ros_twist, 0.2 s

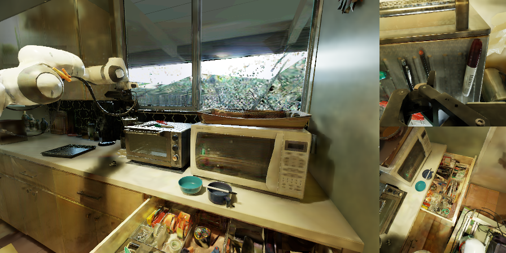R 722 228 334, 29 5 -96, -7 100 3, 88. Camera 33 -602 431, 86 49 -17, 49 -87 0

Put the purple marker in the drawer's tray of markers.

twist: {linear: {x: 0.018, y: 0.067, z: -0.009}, angular: {x: -0.03, y: -0.05, z: 0.02}}
gripper: {position: 0.088}
